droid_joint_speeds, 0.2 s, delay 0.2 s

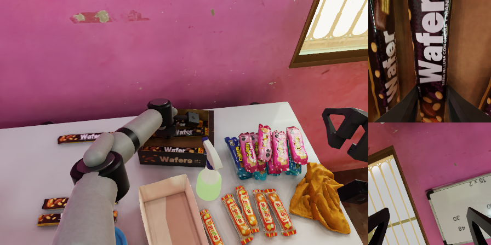R joints 39 64 126 -141 14 -51 -72, 281 -266 415, 92 2 -39, 12 93 34, 89. L joints -63 3 -68 -45 -7 25 -56, 598 44 24, 18 -5 -98, -98 9 -19, 32. Camera 11 62 778, 64 -8 -77, -13 -99 0

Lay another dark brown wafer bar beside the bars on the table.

[0.00, 0.00, 0.00, 0.00, 0.00, 0.00, 0.00, 0.01, 0.05, 0.30, 0.17, -0.18, 0.27, -0.34, 0.04, 0.68]
